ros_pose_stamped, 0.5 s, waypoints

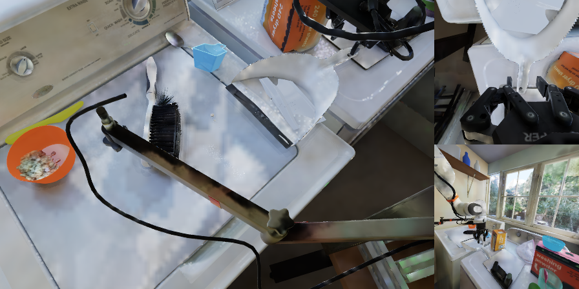R 177 -424 115, -14 -6 -99, 36 -93 0, 46. Camera 566 -62 533, -13 -44 -89, -96 28 0
pose: {position: {x: 0.1770, y: -0.4240, z: 0.1151}, orientation: {x: 0.981, y: 0.180, z: -0.076, w: 0.015}}
gripper: {position: 0.0465}

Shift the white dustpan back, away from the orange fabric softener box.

pose: {position: {x: 0.1721, y: -0.4372, z: 0.0428}, orientation: {x: 0.975, y: 0.192, z: -0.110, w: 0.021}}
gripper: {position: 0.0467}
